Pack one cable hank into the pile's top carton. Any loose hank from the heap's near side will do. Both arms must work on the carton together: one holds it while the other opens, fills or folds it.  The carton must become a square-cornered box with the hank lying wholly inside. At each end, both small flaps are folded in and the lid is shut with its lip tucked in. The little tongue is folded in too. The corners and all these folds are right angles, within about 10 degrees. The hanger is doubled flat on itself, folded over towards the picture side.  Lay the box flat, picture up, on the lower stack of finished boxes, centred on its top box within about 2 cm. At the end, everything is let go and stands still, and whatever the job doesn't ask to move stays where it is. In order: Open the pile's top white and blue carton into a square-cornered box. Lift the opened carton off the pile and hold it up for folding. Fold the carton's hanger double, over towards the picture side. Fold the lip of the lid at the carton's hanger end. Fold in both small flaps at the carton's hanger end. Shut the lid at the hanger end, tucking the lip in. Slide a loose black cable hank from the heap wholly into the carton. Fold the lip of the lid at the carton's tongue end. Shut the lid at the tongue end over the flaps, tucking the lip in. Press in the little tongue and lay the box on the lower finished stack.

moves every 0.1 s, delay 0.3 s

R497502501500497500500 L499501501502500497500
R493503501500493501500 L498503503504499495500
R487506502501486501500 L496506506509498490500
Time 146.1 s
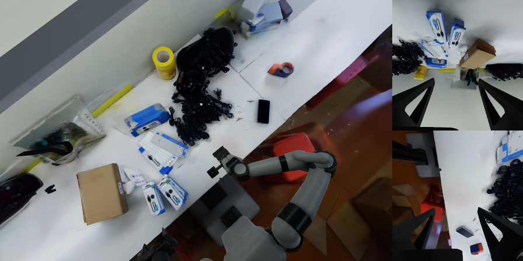C581 R541776254503600499437502578089e615688249 L461724179463584541423498436089e485719088

R484508502502482501500 L494508508512497486500
R478510505502477502500e486498504 L493510509515496482500
R475511506502474503500e484499505 L492510511517496480500
R472510509504473503500 L492511511517496480500e508527503
R470510508504473504500 L491510511517496480500e508529506
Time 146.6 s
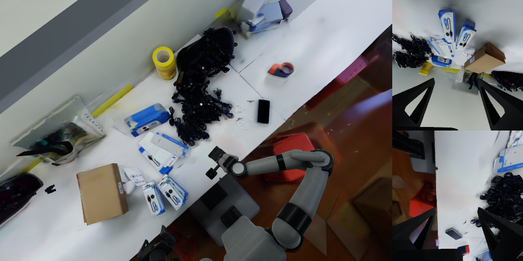C581 R535779256501600502422499563089e612689251 L461728182477583551425519436089e488723087

R472512505503473503500 L493507512518496481500
R472512506503473503500 L493507512518496481500
R471512507503473503500 L491510511518496480500
R470511507503473504500 L490510511518496479500
R471512506502473504500 L490510511517496479500
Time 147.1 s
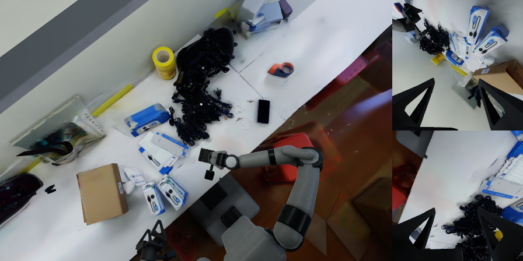C581 R522786260494600506402492518089e604692253 L459735188503568573444562445089e492734088

R471512505502473503500 L490510511517496480500e508524513
R471512505503473503500 L491510511517496480500e509526515
R470511504503472504500 L490509511518496480500
R470511504502473504500 L490509511517496480500
R470511504502473503500 L490511511517496480500
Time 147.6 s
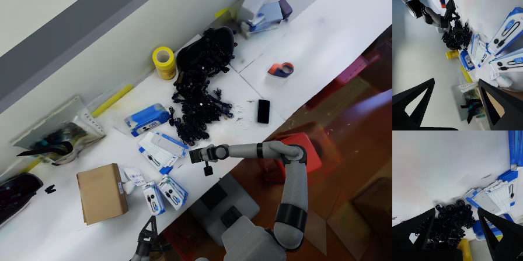C581 R509792265485599507406488469089e594698256 L456741194520538590477591467089e496744092

R470511503502473503500 L492509509514497483495
R469511502502473504500 L492507507511497486495
R472514501502475503500 L494503505508498491500
R474516500501477502500 L495504504506498494500
R481516496500486501500 L497503503504499496500
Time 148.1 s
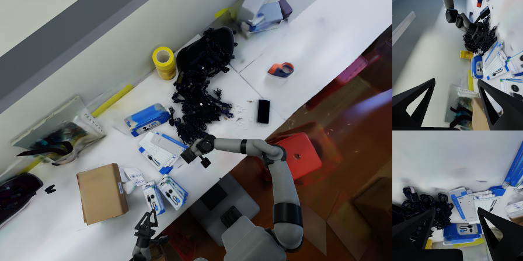C581 R495798269477597503433487427089e578706256 L452747199522504598512599494085e500754099

R487516495500495501500 L499502502502500497500
R493513495
R495510499
R494504501 L498501501
R494502500 L498501500
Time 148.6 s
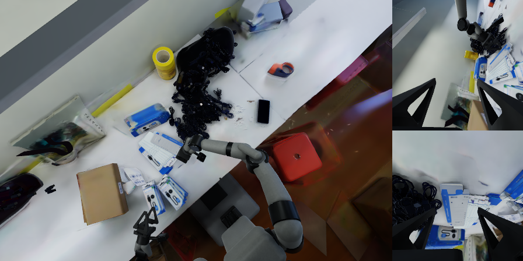C581 R486807269475597499455487412089e565713253 L451748201520495598520598501084e501756102

R496500500
R497499501
R498498502
R498498501
R498498501
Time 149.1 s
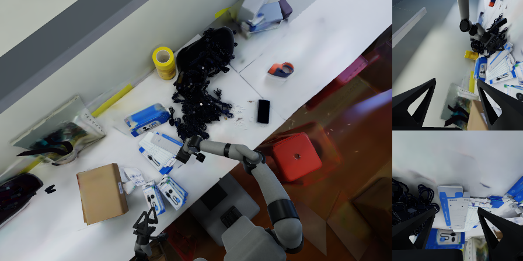C581 R485810269475597499455487412089e563715251 L451748201520494598521598502084e501756102

R498499501
R499499501
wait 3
R497501499500499501500
R493502498
R487505496500500503500
R482506492501500505500
R481509491501500505500
R481511492501500504500
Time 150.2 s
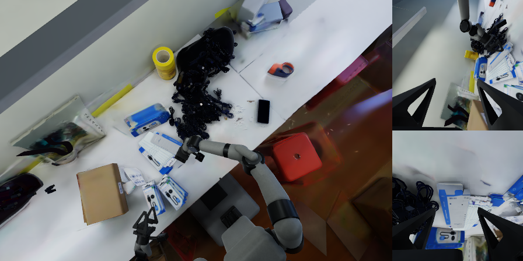C581 R483810269473596499455487412089e561716251 L450748201520494598521598502084e501756102

R485512494
R490512495
R494511497
R496509497
R497507497
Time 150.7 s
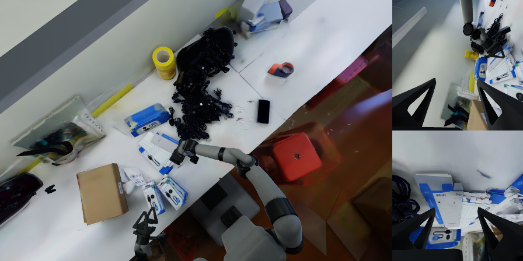C581 R474814267466594501456485412089e556720248 L450748201520494598521598502084e501756102

R497505498
R498503499
R499501499
hold
hold
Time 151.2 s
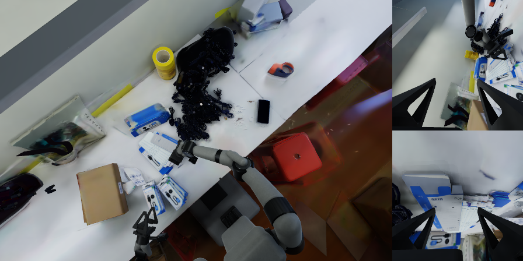C581 R473817267466594501456485412089e553722245 L450748201520494598521598502084e501756102

R501502499
R502506499501500500500
R502507498
R502505498
R503504494
R504503491
R506503489
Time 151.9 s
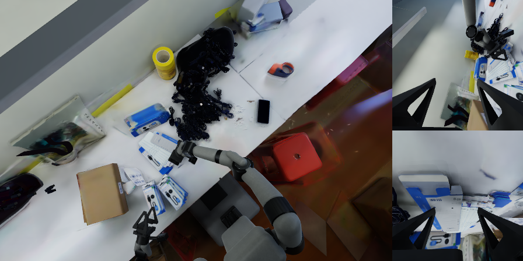C581 R472818267465594501456485412089e553722245 L450748201520494598521598502084e501756102

R507505492
R506507494
R506507494
R506506492
R507505490
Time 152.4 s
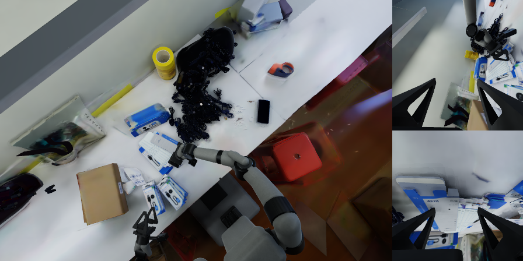C581 R472818264465594502456486411089e555723246 L450748201520494598521598502084e501756102

R507506490
R507506492
R507506494
R506506495
R506506496
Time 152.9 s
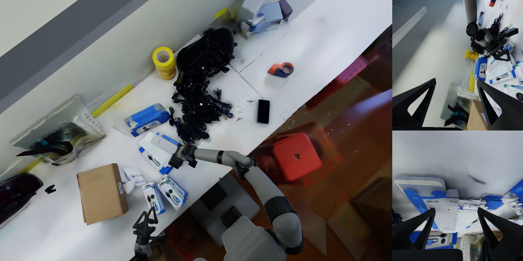C581 R472818262464593503456486411089e556723246 L450748201520494598521598502084e501756102

R506506495
R500500500500500500500
R500500500
hold
hold
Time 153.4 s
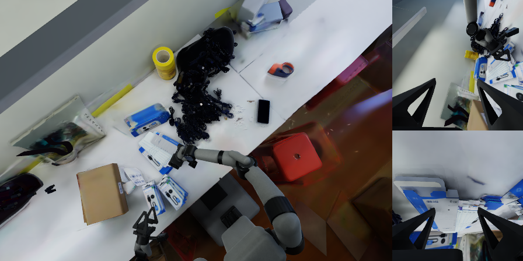C581 R472818262464593503456486411089e557723247 L450748201520494598521598502084e501756102

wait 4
R502495501
R504489502
R514490507500499496500
R523493513500499493500
R522495514500500494500
R519496510499500495500
R512496505499500497500
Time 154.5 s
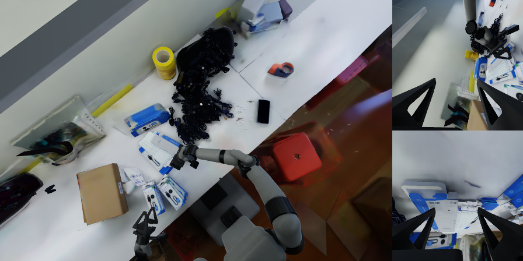C581 R476816261467594501456485411089e559722248 L450748201520494598521598502084e501756102

R507496505500500498500
R505497504
R505497504
R504497504
R501497503
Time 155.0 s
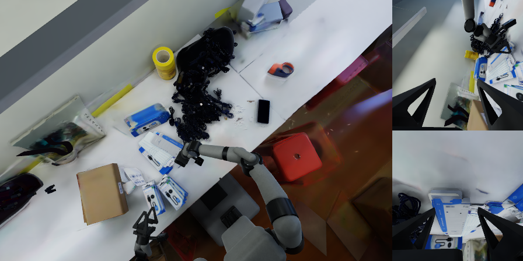C581 R483816264473596500455487412089e562719250 L450748201520494598521598502084e501756102

R500496502
R500496502
R500497502
R500498502
hold
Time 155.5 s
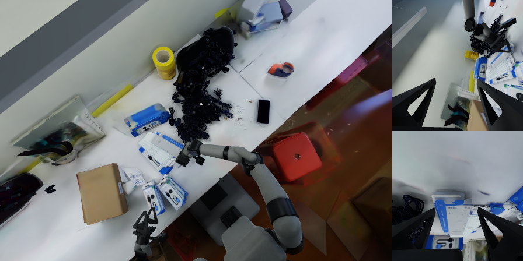C581 R484816265473596500455487412089e562719250 L450748201520494598521598502084e501756102

hold
R501498503499502499500
R502498505497504499500
R499502503498504500500
R496507499
R493510494
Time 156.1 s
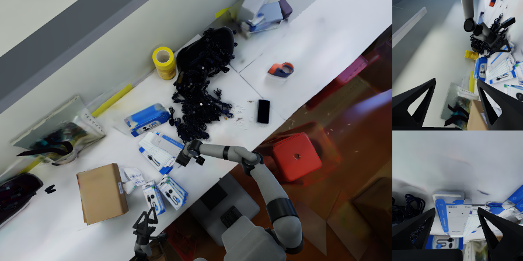C581 R485815265475597499454487412089e562718250 L450748201520494598521598502084e501756102

R493513495
R494510498
R495506499
R494502499
R495502499
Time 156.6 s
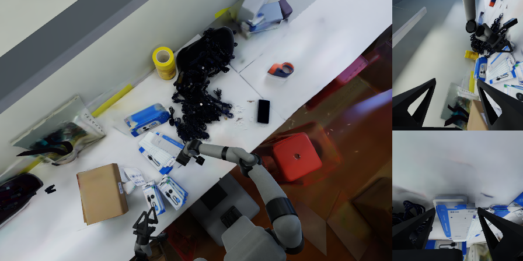C581 R485819265476597498451487414089e560720249 L450748201520494598521598502084e501756102

R495502499500501501481
R495502499500501501481
R496502497499500502489
R497502497499500501490
R498502498500500501490
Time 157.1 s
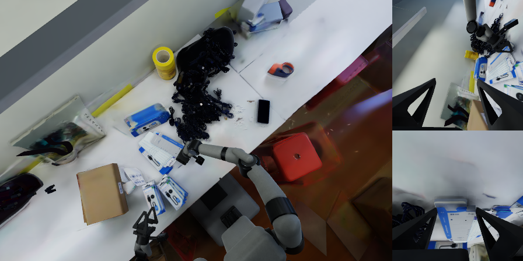C581 R485820266476597499451487414081e559721248 L450748201520494598521598502084e501756102

R499502498
R501500500
R502499500
R502498501
R503498502
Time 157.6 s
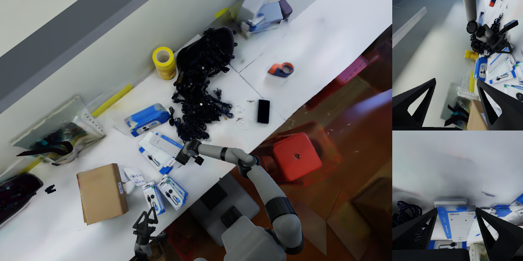C581 R484820265474597498451486414081e559721248 L450748201520494598521598502084e501756102

R502497501
R502496501501500499490
R502497501
R501496502
R501496502
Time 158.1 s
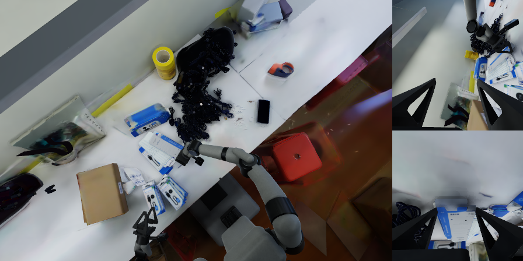C581 R484820264474597498452485414081e560721249 L450748201520494598521598502084e501756102

R502497502
R502497502
R502497502
R502498502
R503499502
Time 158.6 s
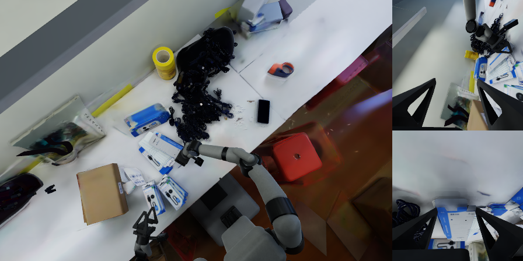C581 R483818264474597498452485414081e560720249 L450748201520494598521598502084e501756102

R503499502
R503499502
R502499501
R502499501
hold
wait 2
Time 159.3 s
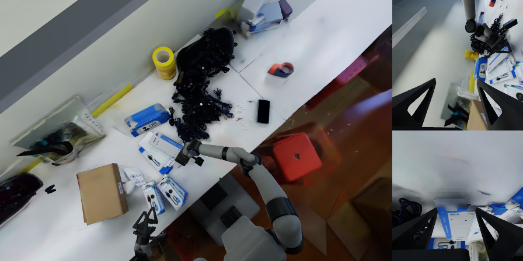C581 R484818264474597499451486414081e561720249 L450748201520494598521598502084e501756102

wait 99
R502501498
R504503495
R506505494
R505505496
R502506497
R501508497
R500506497499500500521
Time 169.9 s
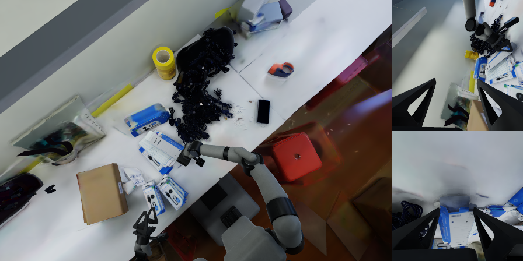C581 R485818263475597499452486413070e562720250 L450748201520494598521598502084e501756102

R500504498500500500521
R499502498500500500512
R499502498
R499502498
R498502498
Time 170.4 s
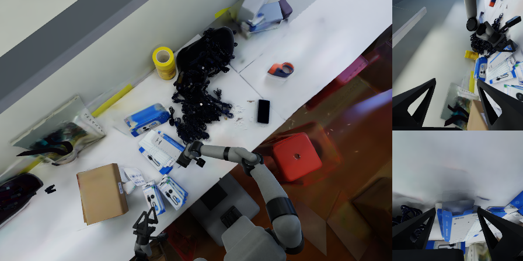C581 R486819263475597499451486414088e563720250 L450748201520494598521598502084e501756102

R498501498
R496499502
R493496506499500499500
R490496506
R489496505
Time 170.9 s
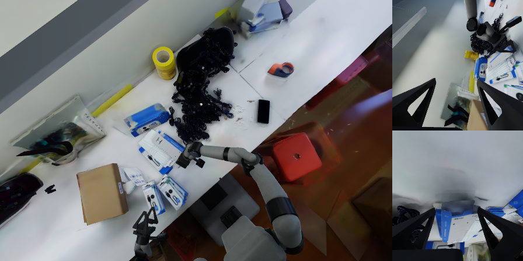C581 R485819262475597498451486414089e562721249 L450748201520494598521598502084e501756102

R493497502
R497497501
R498497501
R499497501
R499497501
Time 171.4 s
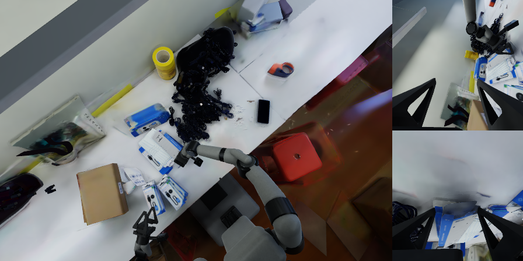C581 R483820263476597497451486414089e557721248 L450748201520494598521598502084e501756102

R499497502
R499498502
hold
hold
hold
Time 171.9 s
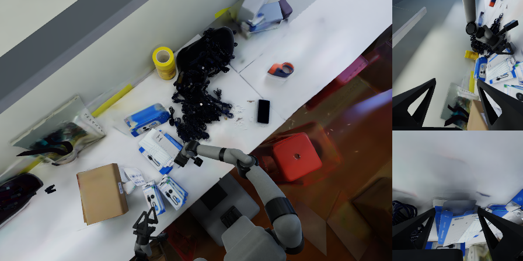C581 R483819264476597497451485414089e557721248 L450748201520494598521598502084e501756102

R502494500500499501500
R504488499
R502488502502505499500
R501492504503511497500
R497497500502513498500
